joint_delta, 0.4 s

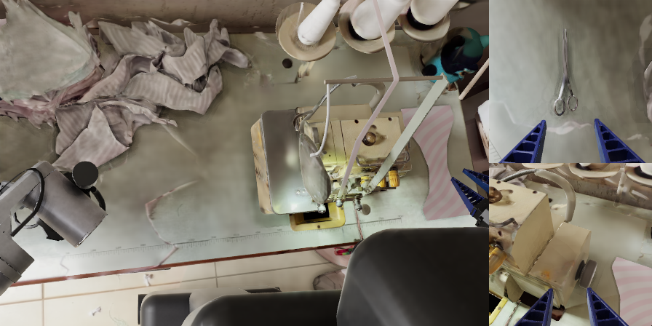R joints 64 -71 -31 -116 24 -32 -9, 261 -403 220, 73 44 -52, 51 -86 -2, 32. L joints 0 65 -23 -123 42 80 -27, 231 352 38, 8 16 -98, 97 -26 4, 45. Camera 142 196 1012, 18 -20 -96, -3 -98 20

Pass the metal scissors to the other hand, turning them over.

R500500500500500500500499 L484491491542518493528501
